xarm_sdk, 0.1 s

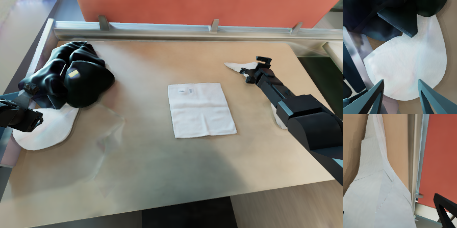R 741 -373 73, 91 -20 -36, 36 -7 93, 99. L 454 622 130, 34 12 -93, -40 -88 -26, 50. Camera 181 219 648, 44 -14 -88, -11 -99 10
right.set_servo_cartesian([740.8, -373.2, 73.0, 111.3, 0.3, 78.0])
right.set_gripper_position(844)
left.set_servo_cartesian([454.2, 622.1, 129.7, -164.4, -14.1, -28.5])
left.set_gripper_position(429)

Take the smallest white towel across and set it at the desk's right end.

right.set_servo_cartesian([734.5, -371.8, 74.3, 111.8, 0.4, 77.8])
right.set_gripper_position(847)
left.set_servo_cartesian([465.4, 635.8, 101.2, -164.7, -13.7, -28.8])
left.set_gripper_position(339)
